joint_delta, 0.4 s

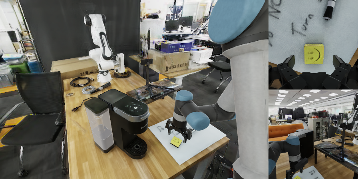R joints -211 -61 136 -165 -90 49, 418 -98 55, -1 0 -100, -98 -18 0, 85. Camera 156 415 682, 68 -54 -49, -63 -77 -3

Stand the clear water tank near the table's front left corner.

R537461446556491466501
